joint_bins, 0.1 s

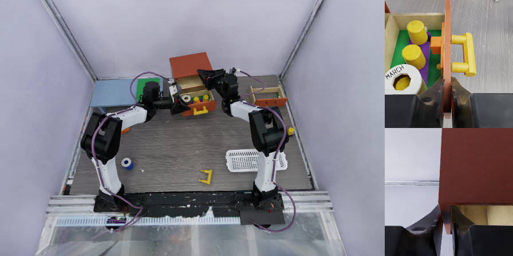R joints 17 115 73 42 -10 90, 543 -63 243, 89 47 0, 0 0 -100, 8. L joints -22 111 69 20 54 17, 410 -1 153, 20 -96 -21, -98 -21 3, 8. Camera -164 -24 929, 51 0 -86, -1 -100 -1

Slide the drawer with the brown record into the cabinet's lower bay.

128 128 128 128 128 128 0 128 129 129 128 128 128 0
